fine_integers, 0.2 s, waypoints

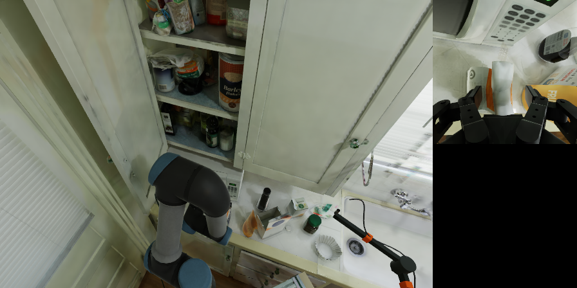R 246 306 154, 49 7 -87, 77 -51 39, 60. Camera -5 -200 1322, 25 60 -76, 93 -37 1
24605,30635,15428,24831,14383,7030,5975

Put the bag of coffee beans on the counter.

24938,30590,14973,24849,14362,7117,1991
